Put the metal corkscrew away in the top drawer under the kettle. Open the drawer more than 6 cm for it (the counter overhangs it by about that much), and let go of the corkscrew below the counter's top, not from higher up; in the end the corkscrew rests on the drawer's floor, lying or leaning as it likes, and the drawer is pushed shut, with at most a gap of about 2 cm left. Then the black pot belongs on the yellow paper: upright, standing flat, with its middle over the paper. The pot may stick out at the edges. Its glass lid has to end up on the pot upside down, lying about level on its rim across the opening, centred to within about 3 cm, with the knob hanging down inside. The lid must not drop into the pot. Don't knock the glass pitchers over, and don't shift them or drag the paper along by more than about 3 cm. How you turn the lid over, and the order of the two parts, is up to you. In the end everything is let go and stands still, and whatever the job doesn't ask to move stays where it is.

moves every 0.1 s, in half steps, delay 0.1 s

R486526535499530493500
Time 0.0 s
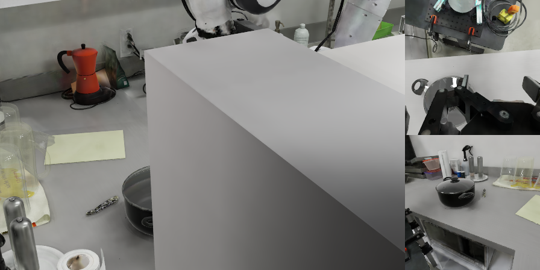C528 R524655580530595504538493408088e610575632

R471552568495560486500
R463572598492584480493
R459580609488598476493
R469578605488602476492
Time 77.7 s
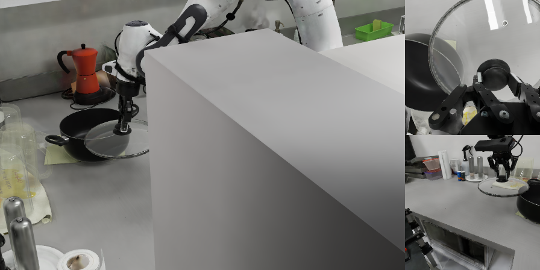C528 R435713656482598497524502403047e547591642

R368488620496528501490
R371490614496524501490
R385498599493516501490
R396502588493510501490
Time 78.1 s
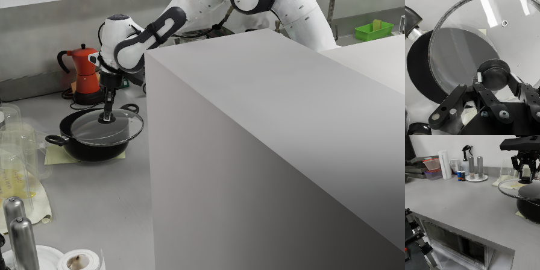C528 R419714676482598501510503401047e536602648

R423498555493506501490
R445490526493502504490
R465482503493500504490
R476474492493498504490
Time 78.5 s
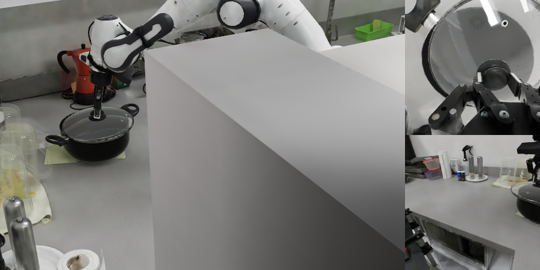C528 R410718686483598502506503400047e529613652

R483470488493498501490
R488470487493498501490
R489474488493498501490
R493484493
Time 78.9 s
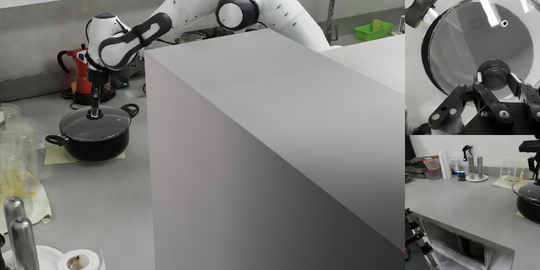C528 R408716686482598501505502400047e529614652

R499494496
hold
R504502502
R503502503
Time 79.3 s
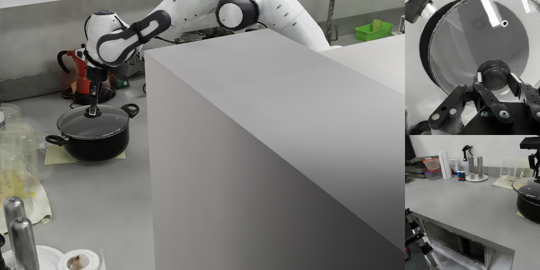C528 R407714685482598499506500400047e529614652

R503502503
hold
hold
hold
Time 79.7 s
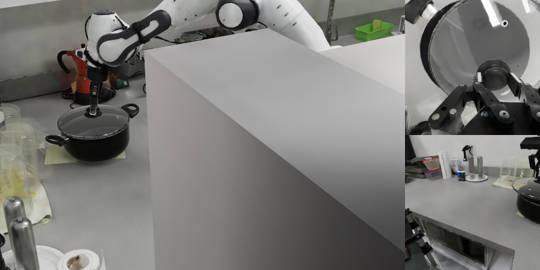C528 R408714685482598499507500400047e529614652

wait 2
R499510496
R496520493
R495528494
R494530497
R492526500
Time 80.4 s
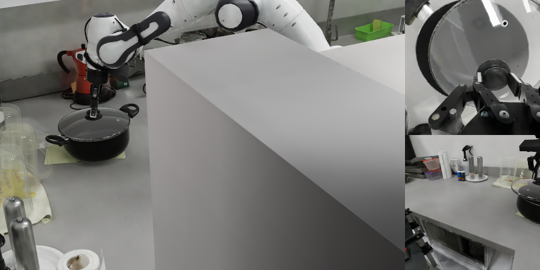C528 R408717684483599498507499400047e528615652

R489518502
R489510502
R490508504
R490508504
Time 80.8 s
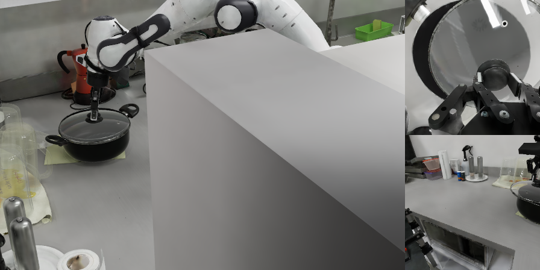C528 R408719684483599497507499400047e528616653

R490508504
R489508502503502503524
R489508502503502503524
R491508503503502503524
R496510501501502501517
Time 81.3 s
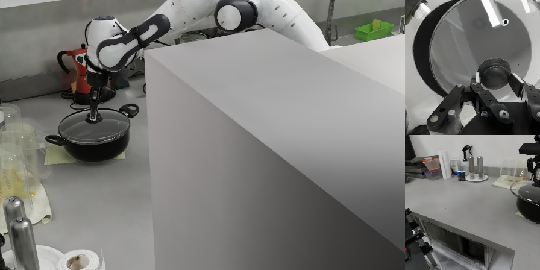C528 R407718684482598498507499400057e527616653

R501514499500500500509
R501514499
R503510497
R501504499
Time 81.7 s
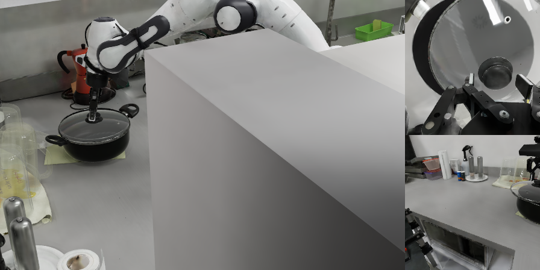C528 R407720684481598498507499400070e527617653

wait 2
R501496501
hold
R502462496504500499500
R502426490507500499500
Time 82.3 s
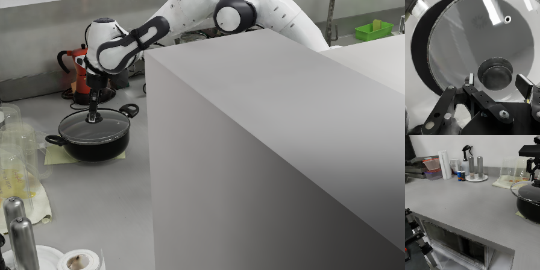C528 R407720684481598498507500400070e527617652

R510426461528500495500
R524436434550500489500
R539464404571500483500
R547486386583498483500
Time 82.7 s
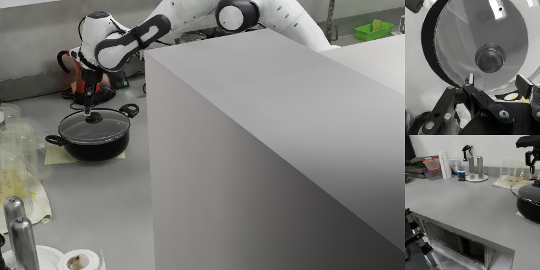C528 R404711679481597513507514401070e527613645

R551504390588500486500
R553510407591502489500
R549520432591504495491
R537528449592504499491
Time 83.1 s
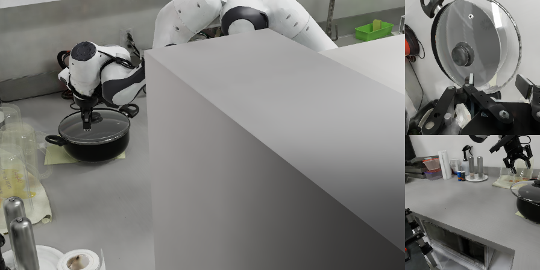C528 R408711658487584553511554417069e527612621

R525542463595502505484
R517550468596502509492
R503552483596500515487
R492550491596500518494
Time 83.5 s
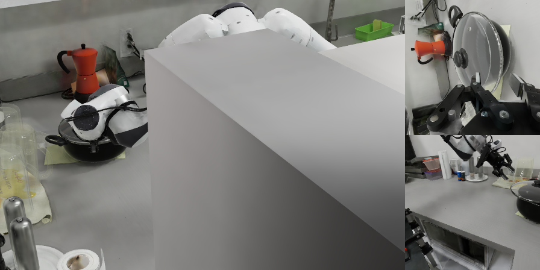C528 R415718648487553584510585448052e527623601

R481546521591498516495
R472542543587498517500
R470526544563498512500
R472512534539498510500
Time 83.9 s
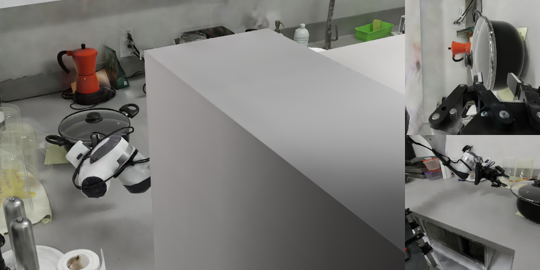C528 R416727648485513598504599487046e525647590

R475496520521498505500
R481480512511500503500
R487476512507502502500
R492480515
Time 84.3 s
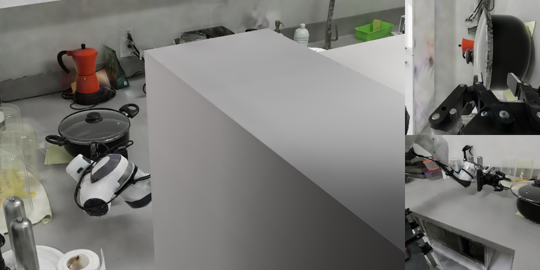C528 R413729650483502599500600498046e524659591

R497492517
R502502514
R504508507
R504508499
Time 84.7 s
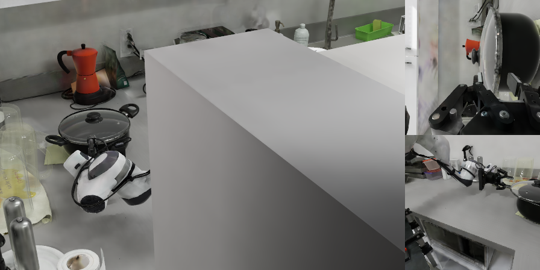C528 R412726652484500599500600500046e523659592

R503504494
R502502493
hold
hold
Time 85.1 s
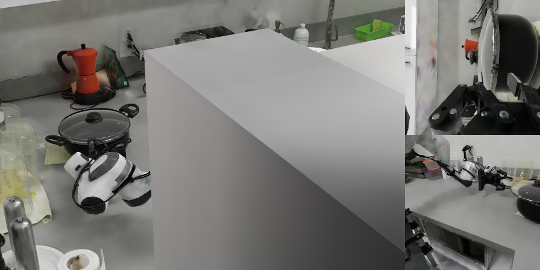C528 R412727652484500599501600500046e523660593

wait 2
R498498530
R497498558
R495498568
R493500566
R494504544
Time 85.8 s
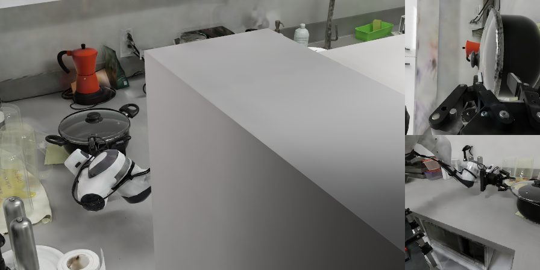C528 R412727658486499599501600501046e522660594

R496504523
R498504507497496503460
R499504501497494503460
R499502501497494503460
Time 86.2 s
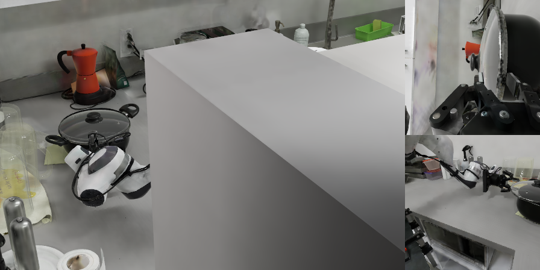C528 R412727662486499599502600501039e521660596

R499502501497496503466
R503500503497498503475
R503504503496498501478
R503506503496498501479
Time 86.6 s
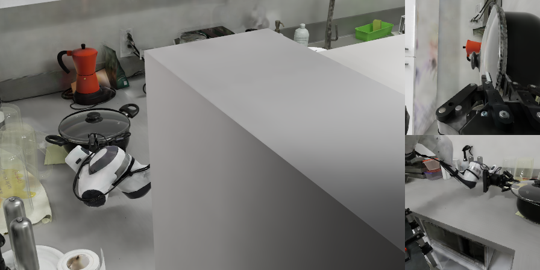C528 R411726661484498599501600502022e521659596

R504506502496500501479
R504506502
R503506500
R503508500
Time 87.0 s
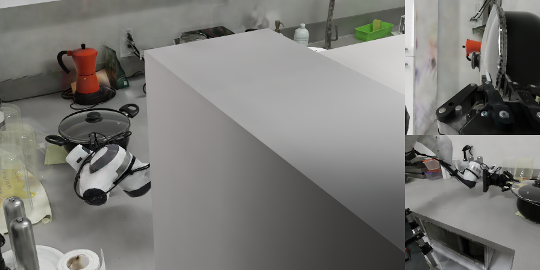C528 R411726662484499599501600501021e521658595

R503508500
R503508500
R503508500
R503496503
R501486504
R499454514494502500490
R495422524492502497490
R495388532489502497490
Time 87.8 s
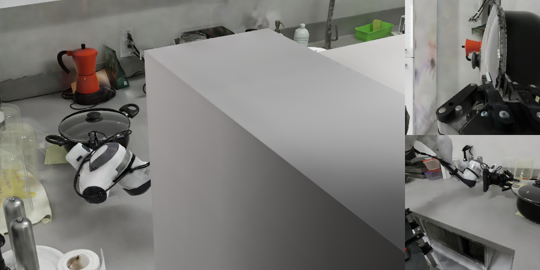C528 R411725662484501599500600499021e522655595

R493362539487500495480
R496342539472500491482
R502328537459500486484
R506312530437498479484
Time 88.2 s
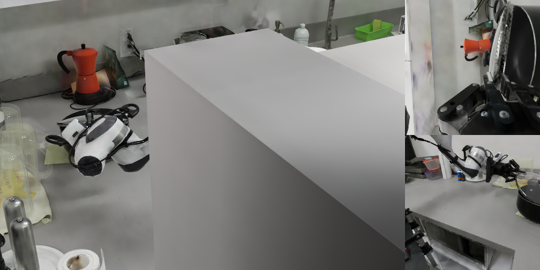C528 R408712666483513598499599487017e523640597

R513304526419496472484
R518312522405490460490
R519324523401480453490
R516350523413462447490
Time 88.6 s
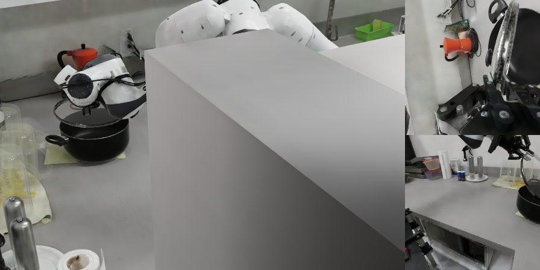C528 R407690668486555582511584446017e529613610

R510378523424446445490
R502410523444426443490
R498436521457412442490
R494454520468402442490
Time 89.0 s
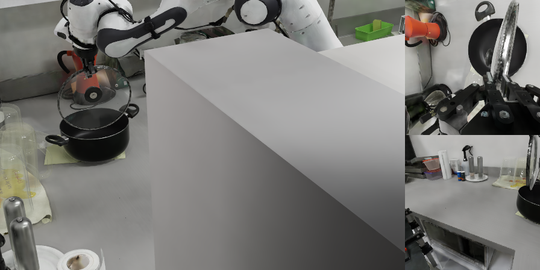C528 R410673670487587548546548425017e536599627

R492460518472396444490
R489464518479392448490
R484468518485388451490
R481478518494384459490
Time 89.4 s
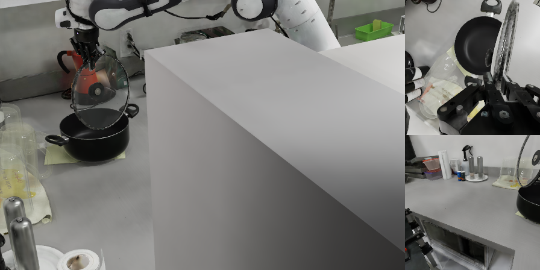C528 R411668671493596528587520454017e535601635

R481486518500382462490
R484492515506382465490
R490492515508382465490
R492494518517382462490
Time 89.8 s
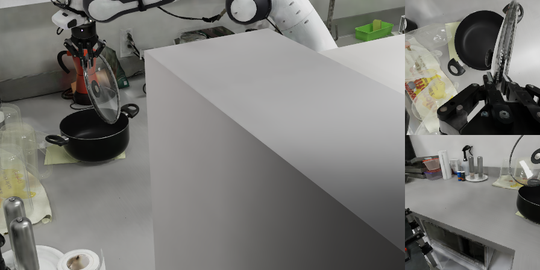C528 R410668670495597522599503510017e532605639

R496494520524384461490
R499500520534386460490
R499506517541388459490
R504514513548392458490
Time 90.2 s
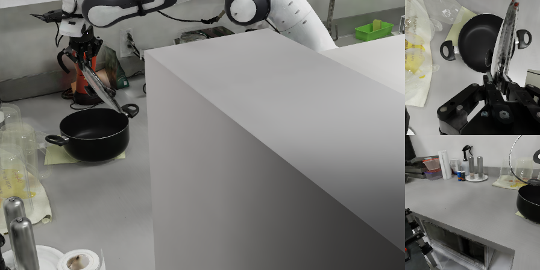C528 R409669669496596529577484562017e531606638

R504522510552394457490
R510536505564404454490
R517546506574412453490
R520562506584428455490
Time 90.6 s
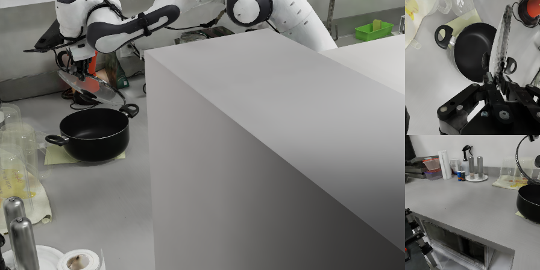C528 R408677666493586550532455583016e531606633

R521572508591440457490e489516444
R518584513589458466490e472540444
R508592520584472479490
R502598528578488490490
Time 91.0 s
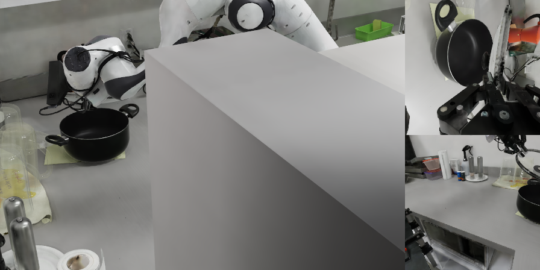C528 R411693660487563576498423563016e529608625

R497596532576496500490
R490548536559502502490
R482500536544502503490
R473456536532504503490
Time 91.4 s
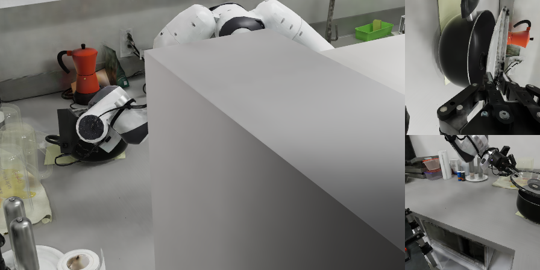C528 R414715659484543589493410542017e523620618

R472428537525504504490
R476426539524504502490
R482434536523504501490
R488450528520502498490
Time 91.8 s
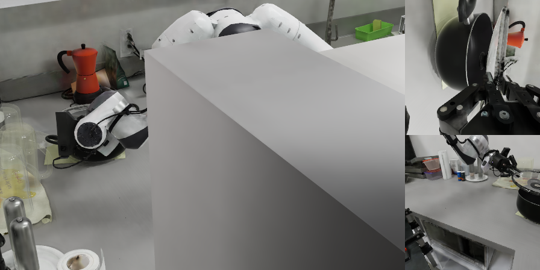C528 R412713661483538591495407537017e522623617

R494472517514502498490
R497490506509500497490
hold
R500508500
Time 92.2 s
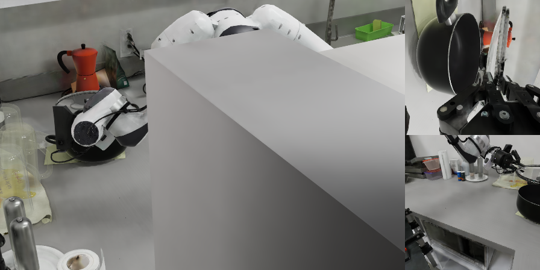C528 R411707664484531594495405531017e521623616

R500504503
R500500503
R500498503
hold
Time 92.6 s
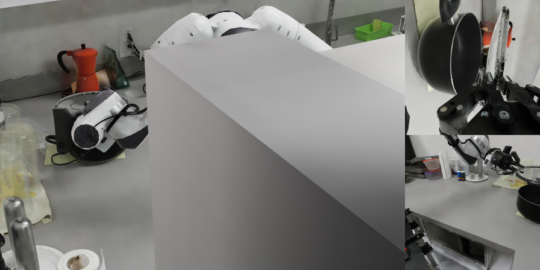C528 R411708664484530594495405530017e521625616

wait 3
R503522506
R503544509496500498490
R502564511
R499580514
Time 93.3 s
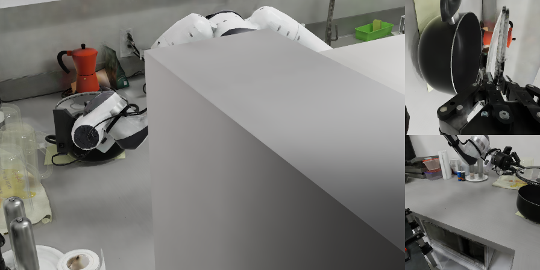C528 R411710664485530594494405530017e521626616

R495584510
R493580504496500504490
R490566501496500504490
R487554498496500507490
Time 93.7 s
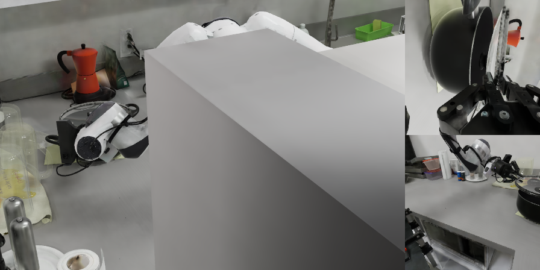C528 R412720666486531594492405530017e519631616

R487542498496500507490
R489534500496500507490
R490526501496500507490
R492520500496500507490
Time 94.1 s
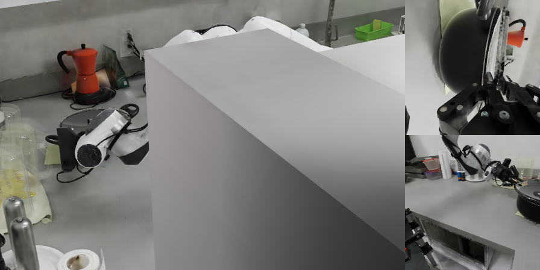C528 R412725666486531594492405530017e517635616

R493516501496500504490
R493514501496500504490
R494512500496500504524
R496514501496500504524
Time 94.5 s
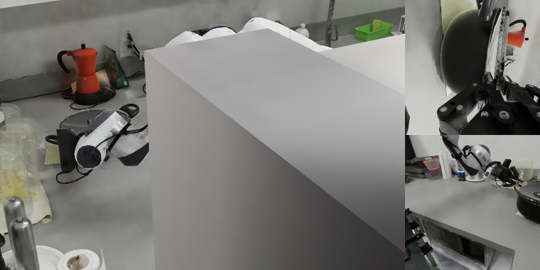C528 R411726666485531594492405530017e517636616

R496514501496500504524
R501520499494500503516
R506526497494500500508
R509532497494500500500
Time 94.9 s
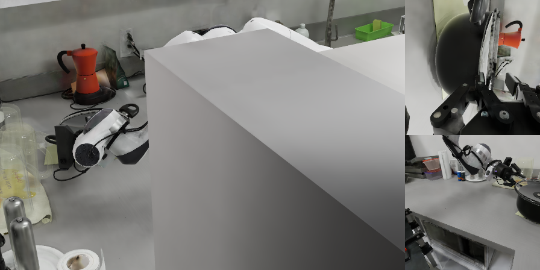C528 R410723666485530594494404529040e517636616

R510532496493500498500
R509532497493500498500
R509532497493500498500
R509532497493500498500
R509532497493500498500
R509532497493500498500
R512532483493500498500
R512532469493500498500
R519522438493500498500
R524510409493500498500
R526458408487502498515
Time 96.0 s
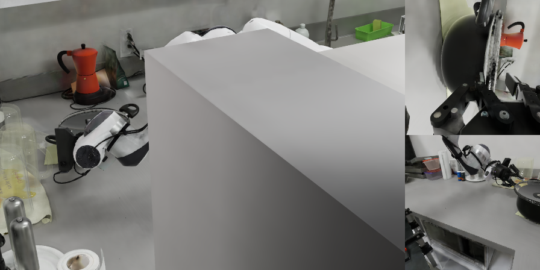C528 R410726663483531593494405531040e517635615

R527406417482504495515
R528360436475506493527
R534334449469506490518
R538370470476504489515
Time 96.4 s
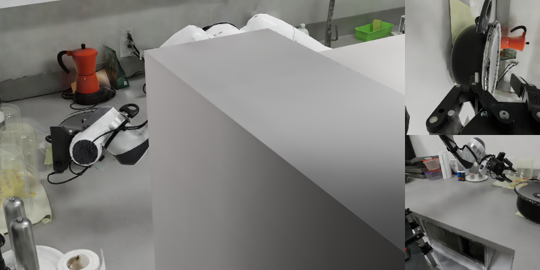C528 R409717650482539590495408539058e520630613

R543418485485504490509
R544468494492504488500
R540500499495502488500
R534506496496502490500
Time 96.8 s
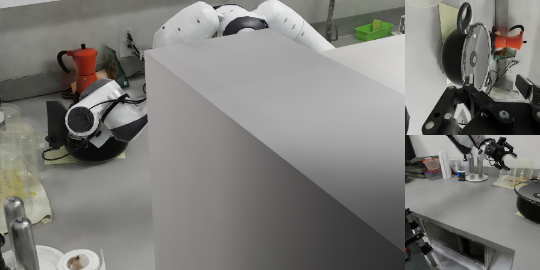C528 R410703648483545588495411545070e524619615

R528500495497502491500
R520490495497502494500
R514484495
R509484497
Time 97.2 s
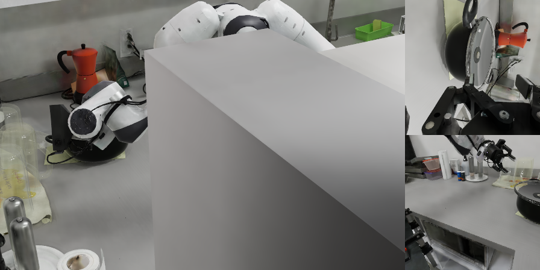C528 R413705647485547587492412546070e525618615

R506490500
hold
R501504501
R499506501
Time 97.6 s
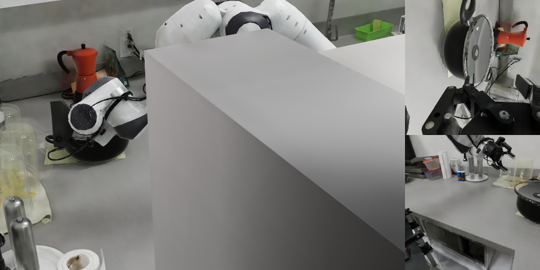C528 R414703647486547587492412546070e526616615

R497504500
R496502498
R494502500
R494502500
R494502500
R494502500
R494502500
R494502500
R494502500
R494502500
R496500498
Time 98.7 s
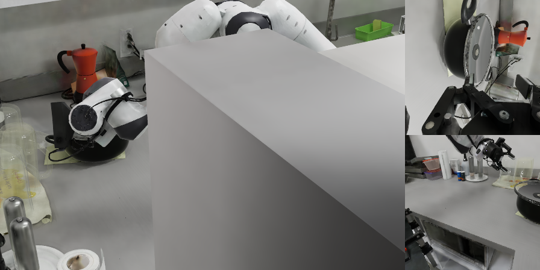C528 R414704647486547587491412546070e525616615

hold
hold
hold
hold
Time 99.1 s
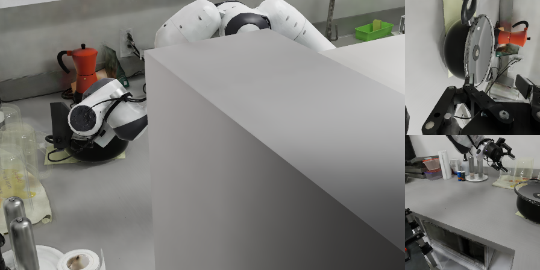C528 R414704647486547587492412546070e525616615

hold
hold
hold
hold
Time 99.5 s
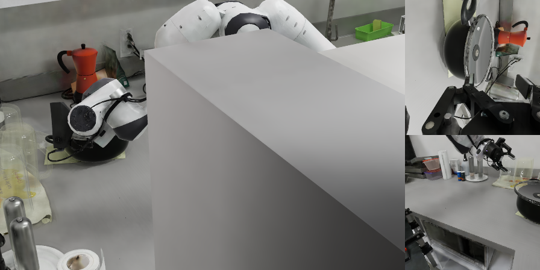C528 R414704647486547587492412546070e525617615

done
